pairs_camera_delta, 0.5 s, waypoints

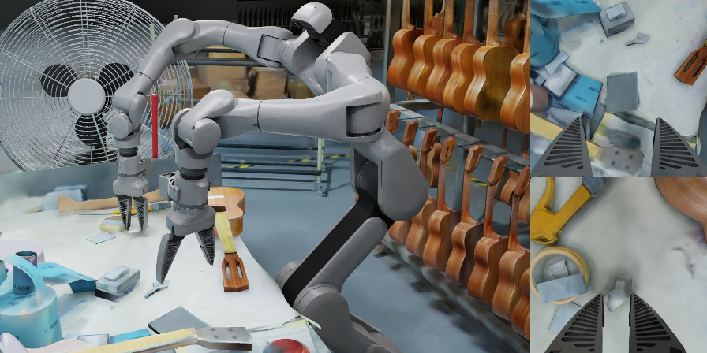R -405 156 1963, 1 94 35, 94 11 -31, 44. L -175 204 1382, -11 88 46, 76 -22 61, 118. Base. Camera 853, 0 -94 -34

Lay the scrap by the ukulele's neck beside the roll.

R: position x=-5 y=+0 z=-1 rotation rx=-0.2 ry=-0.1 rz=+0.4 grip=-1 | L: position x=+0 y=+0 z=+0 rotation rx=+0.0 ry=+0.0 rz=-0.1 | base forward=+0 left=+0 turn_left=+0.0
